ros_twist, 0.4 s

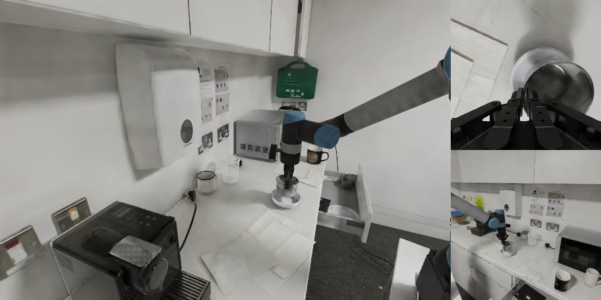R 536 -122 119, 1 -6 -100, 17 -98 7, 5. Camera 412 699 576, 41 -84 -35, -90 -44 -2

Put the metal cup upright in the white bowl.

twist: {linear: {x: 0.002, y: 0.001, z: -0.027}, angular: {x: 0.00, y: 0.00, z: 0.00}}
gripper: {position: 0.000}
